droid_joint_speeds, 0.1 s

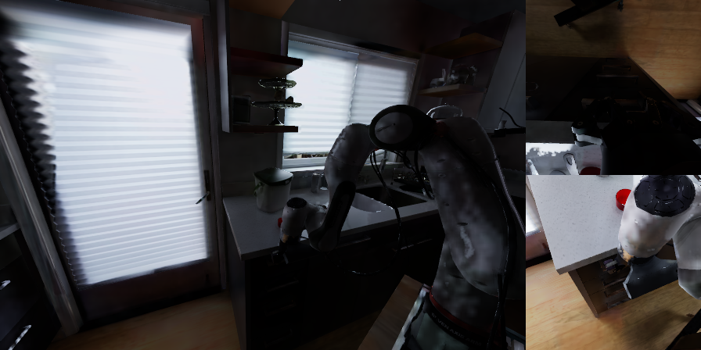R joints 10 24 1 -139 -44 171 71, 492 135 -80, 19 -6 -98, 29 96 0, 55. Camera 36 606 525, 77 -58 -27, -60 -80 1

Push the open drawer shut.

[-0.01, -0.01, 0.01, -0.01, -0.01, 0.00, 0.00, 0.38]
